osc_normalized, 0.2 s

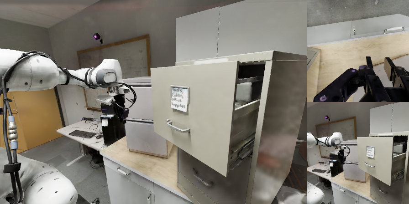R 403 51 455, 13 1 -99, 17 98 4, 26. Camera -86 -497 730, 81 54 -23, 54 -84 -5

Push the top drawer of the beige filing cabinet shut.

[-0.065, -0.170, 0.058, -0.042, -0.099, -0.031, 1.00]
